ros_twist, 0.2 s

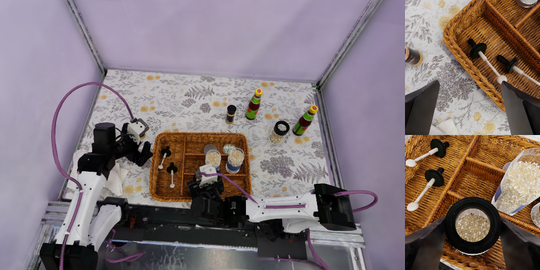R 131 9 138, 84 39 -37, 43 -90 3, 62. L 232 232 171, 63 -52 -58, -63 -77 1, 75. Camera -156 2 990, 49 2 -87, 6 -100 2

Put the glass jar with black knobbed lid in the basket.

right_twist: {linear: {x: 0.001, y: 0.000, z: -0.031}, angular: {x: 0.00, y: 0.00, z: 0.00}}
right_gripper: {position: 0.021}
left_twist: {linear: {x: 0.000, y: 0.000, z: 0.000}, angular: {x: 0.00, y: 0.00, z: 0.00}}
left_gripper: {position: 0.076}
